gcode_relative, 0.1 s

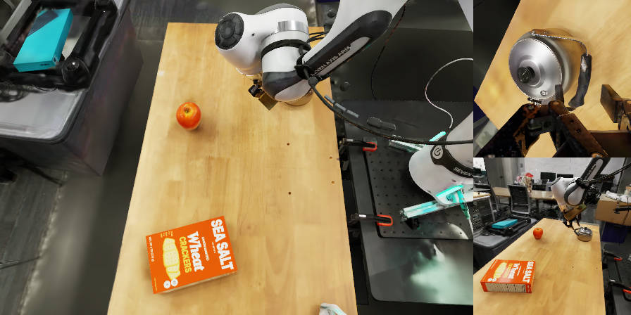R 435 -222 116, -38 -37 -85, 66 54 -53, 41. Camera 517 366 809, 3 -44 -90, -100 -6 0

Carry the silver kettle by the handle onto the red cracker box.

G91 G1 X0.6 Y0.5 Z-2.8 A-1.0 B0.8 C-0.3 S41.3
